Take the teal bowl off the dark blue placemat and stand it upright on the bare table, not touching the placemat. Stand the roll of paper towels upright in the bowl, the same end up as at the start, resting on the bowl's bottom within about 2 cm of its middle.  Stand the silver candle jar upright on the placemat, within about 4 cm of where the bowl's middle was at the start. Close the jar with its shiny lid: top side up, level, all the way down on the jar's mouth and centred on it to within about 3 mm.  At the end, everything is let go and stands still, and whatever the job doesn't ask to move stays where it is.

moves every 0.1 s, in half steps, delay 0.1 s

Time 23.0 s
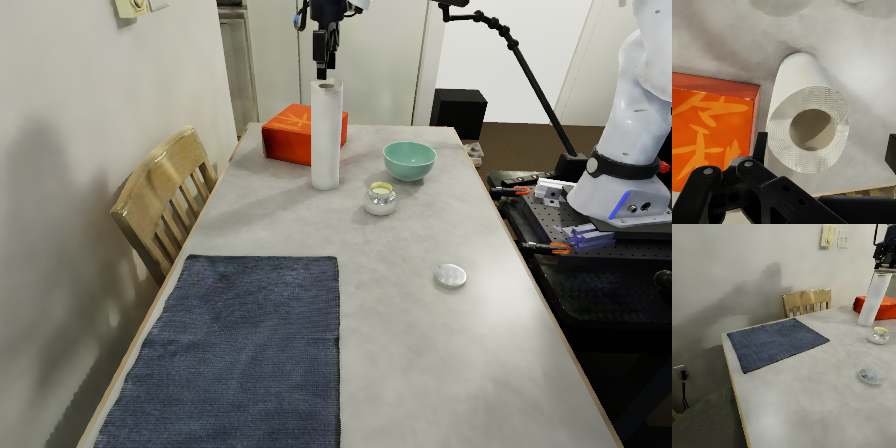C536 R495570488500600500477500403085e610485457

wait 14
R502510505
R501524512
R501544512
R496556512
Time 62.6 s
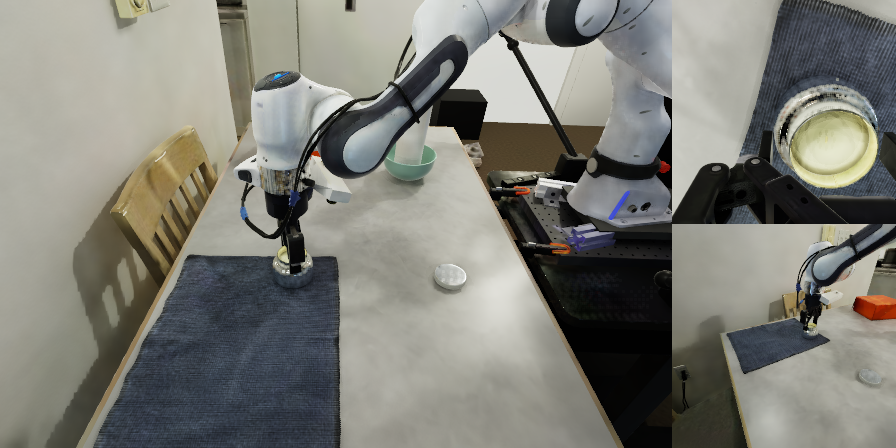C536 R479632395500600500528500404078e585523429

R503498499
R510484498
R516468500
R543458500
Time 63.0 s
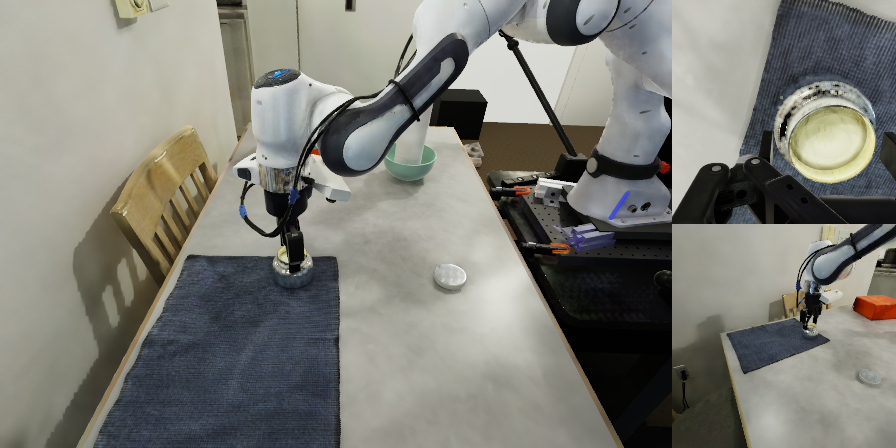C536 R478631395500600500528500404078e586522429

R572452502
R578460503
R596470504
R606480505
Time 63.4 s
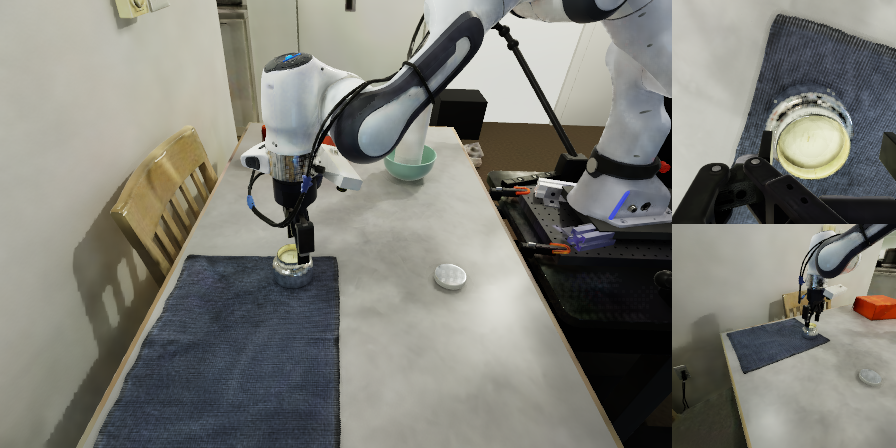C536 R485624394500600500530500405078e590512430

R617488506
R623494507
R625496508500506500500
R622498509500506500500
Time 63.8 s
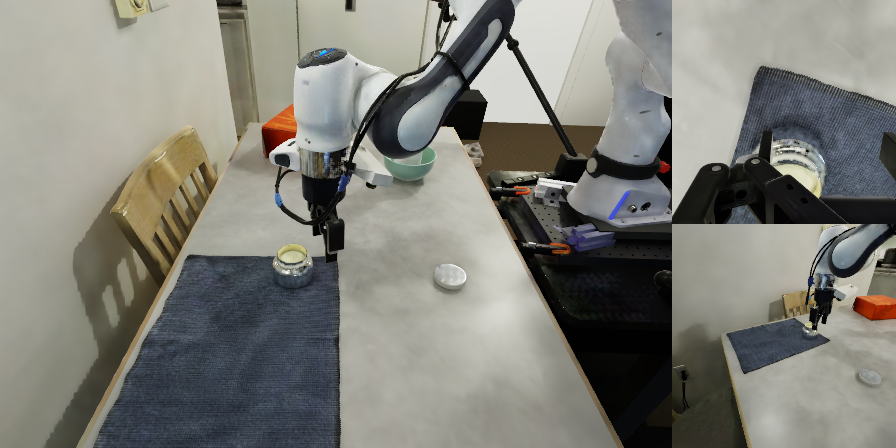C536 R499623393501600500531500405078e597501431

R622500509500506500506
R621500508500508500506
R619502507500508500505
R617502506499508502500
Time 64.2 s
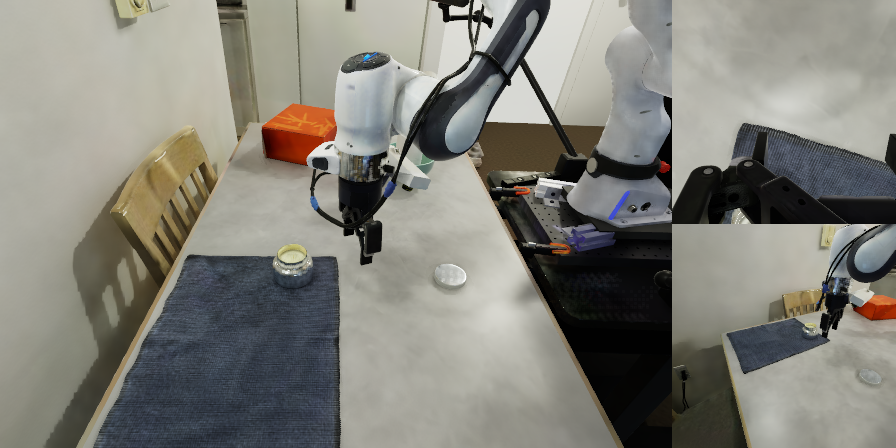C536 R515625393501600500531500405085e604492431

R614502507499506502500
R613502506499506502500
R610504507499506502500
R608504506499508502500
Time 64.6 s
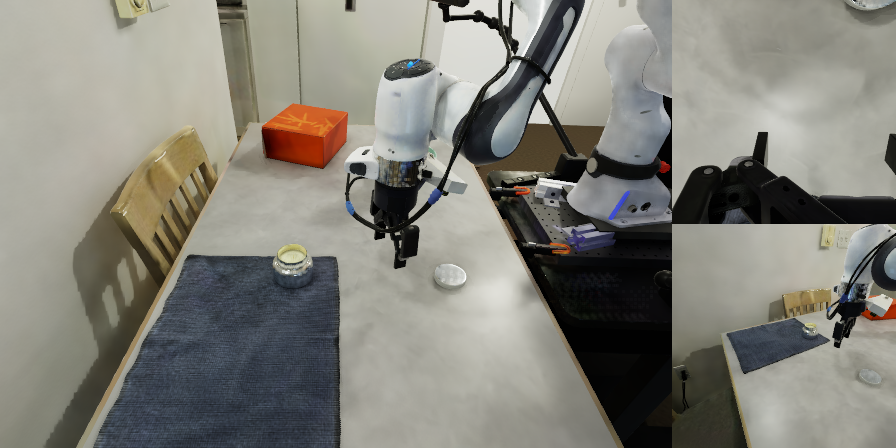C536 R530627393501600500531500405085e610486432

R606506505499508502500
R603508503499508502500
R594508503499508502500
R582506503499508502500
